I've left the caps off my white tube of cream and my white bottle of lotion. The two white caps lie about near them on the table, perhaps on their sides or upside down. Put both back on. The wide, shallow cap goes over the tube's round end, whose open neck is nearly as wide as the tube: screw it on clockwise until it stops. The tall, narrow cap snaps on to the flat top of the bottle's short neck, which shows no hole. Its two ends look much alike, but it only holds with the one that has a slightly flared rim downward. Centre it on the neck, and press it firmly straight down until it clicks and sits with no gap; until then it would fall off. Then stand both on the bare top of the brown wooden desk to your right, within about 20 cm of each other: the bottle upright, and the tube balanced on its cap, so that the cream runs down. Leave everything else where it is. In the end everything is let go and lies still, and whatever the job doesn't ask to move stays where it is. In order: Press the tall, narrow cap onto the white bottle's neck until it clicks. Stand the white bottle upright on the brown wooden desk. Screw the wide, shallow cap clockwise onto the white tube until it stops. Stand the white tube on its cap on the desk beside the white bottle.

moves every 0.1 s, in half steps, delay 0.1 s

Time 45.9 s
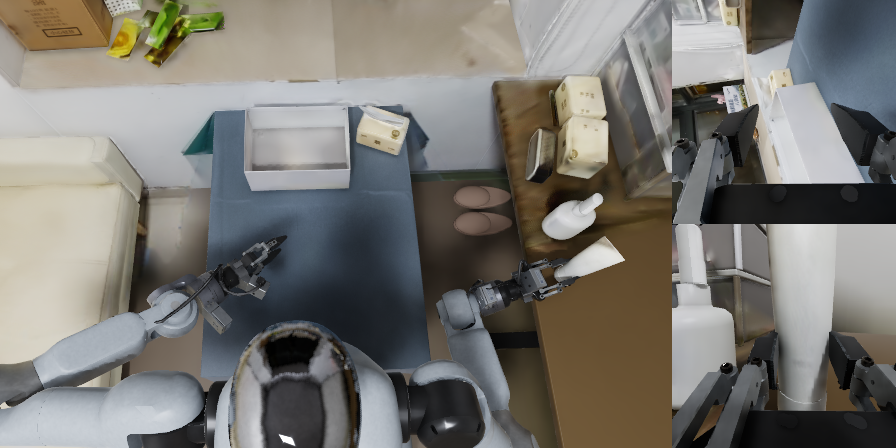C569 R641765321593475528528498404039e582760213 L466766335569538562468592478064e344704243

R500514500e453526491
R498516501e439532488
R503518493
R503512498
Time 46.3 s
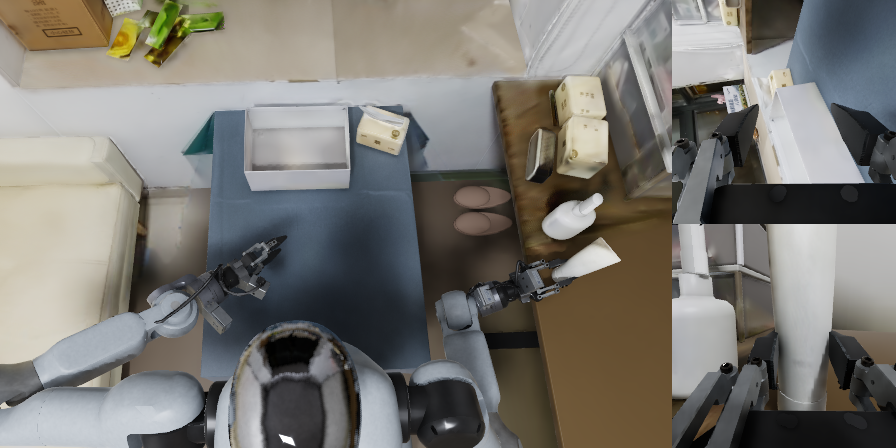C569 R640769321593475528528498404039e574765212 L466766335569538562468592478064e344704243

R502512499e453522498
R500514500e439528496
R503516493
R500500500500500500490
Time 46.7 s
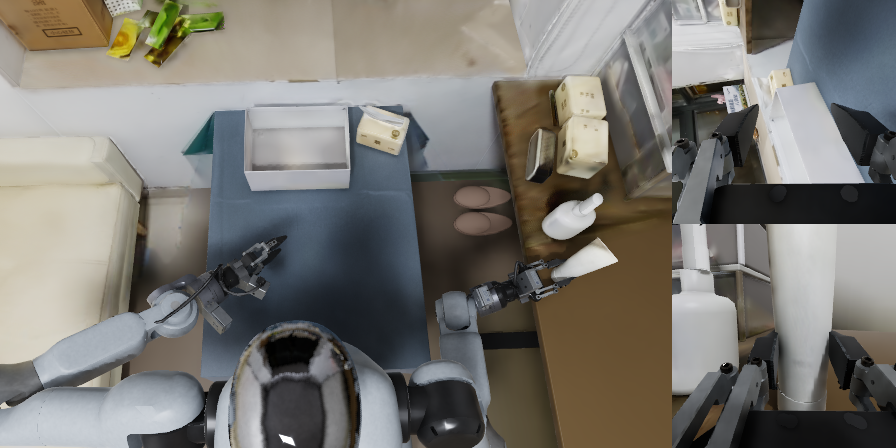C569 R640769321592474528529498404039e569767212 L466766335569538562468592478064e344704243

hold
hold
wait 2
R500502500500500500536
R500502500500500500536
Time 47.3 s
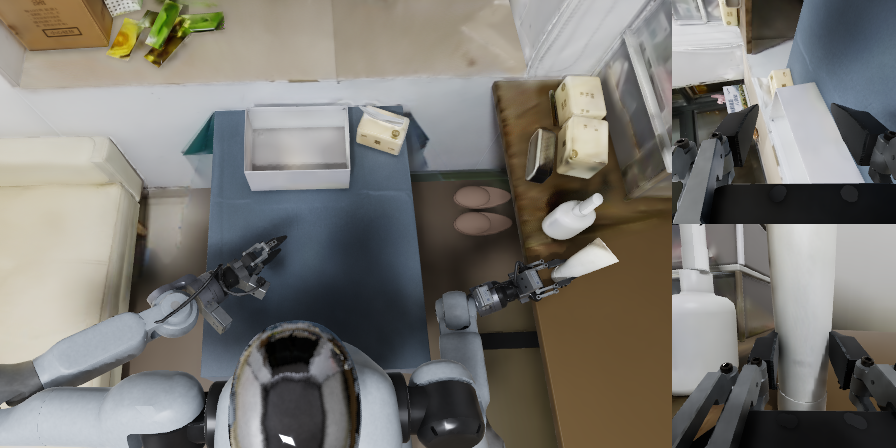C569 R640769321592474529529498404042e568767212 L466766335569538562468592478064e344704243

R500502500500500500532
R500502500500500500513
hold
hold
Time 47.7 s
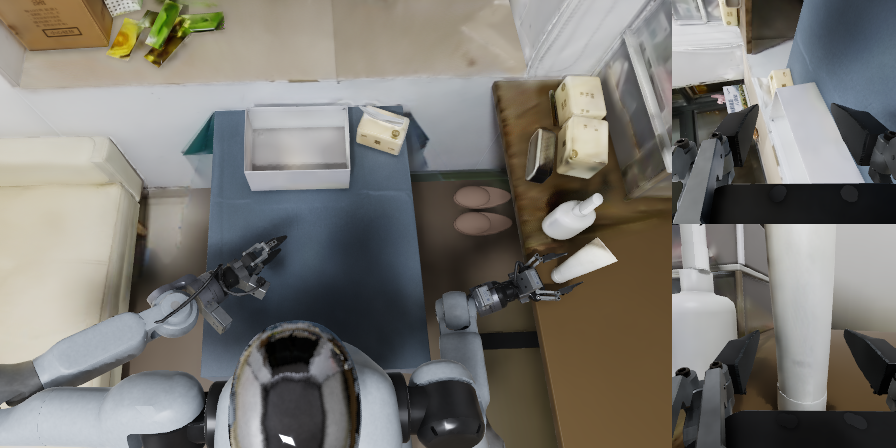C569 R640769321592474529529498404074e568767212 L466766335569538562468592478064e344704243

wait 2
R493498497
R485498496
R466498489e452512487
R453498484e442512482
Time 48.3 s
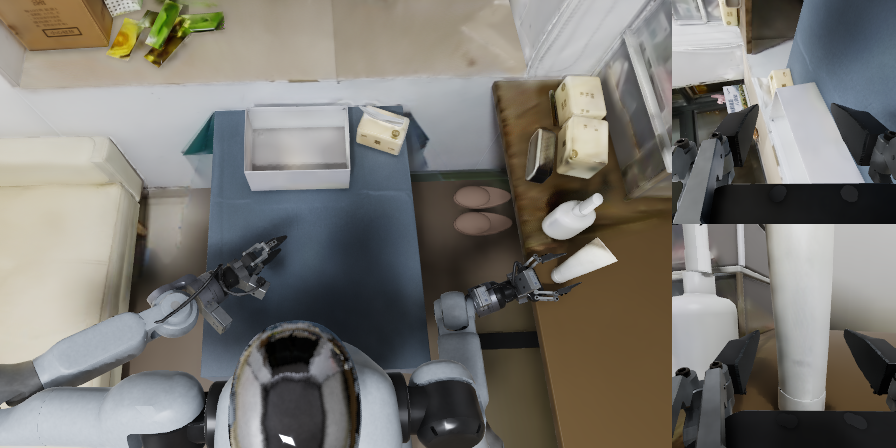C569 R637768321592473529530498404074e565768211 L466766335569538562468592478064e344704243

R449500479
R449494482
R460498488
R476500492
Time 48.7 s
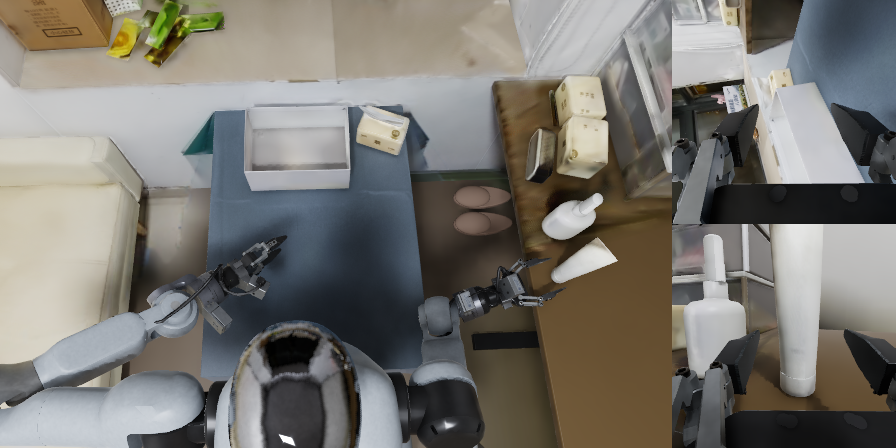C569 R627768317592474529529498404074e558769208 L466766335569538562468592478064e344704243

R489500495
R496500498e487502499
Re488502501
hold
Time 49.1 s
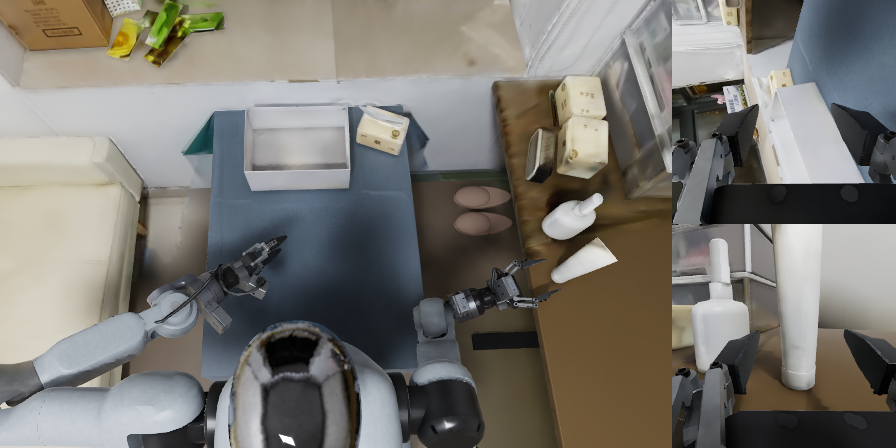C569 R626768317592474529529498404074e556769207 L466766335569538562468592478064e344704243

hold
hold
hold
hold
